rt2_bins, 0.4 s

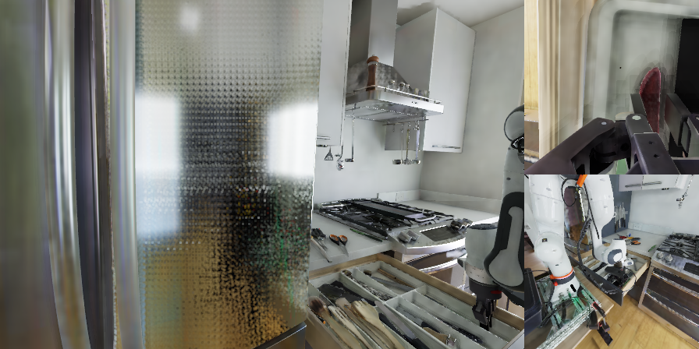R 299 -223 -118, -5 -16 -99, -15 98 -15, 22. Camera -46 730 429, 93 -35 -9, -35 -94 3

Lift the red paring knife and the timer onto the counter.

0 127 127 118 129 128 129 191
